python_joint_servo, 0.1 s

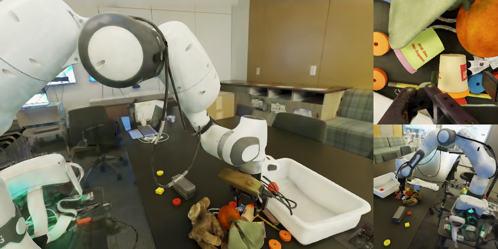R joints -15 55 14 -93 -20 145 -10, 664 -18 49, -3 1 -100, -34 94 2, 59. Camera 262 -432 552, 39 87 -30, 91 -42 -6
arm.servo_j([-0.253, 0.954, 0.237, -1.622, -0.347, 2.528, -0.182])
arm.gripper.move(0.059)

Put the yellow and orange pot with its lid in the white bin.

arm.servo_j([-0.241, 0.995, 0.220, -1.594, -0.357, 2.570, -0.157])
